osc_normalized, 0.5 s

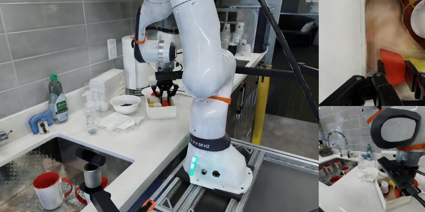R 354 -342 46, 0 0 -100, 76 65 0, 30. Camera -239 672 526, 48 -78 -39, -85 -52 0

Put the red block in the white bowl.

[0.030, -0.020, 0.482, 0.000, 0.005, -0.040, 1.00]
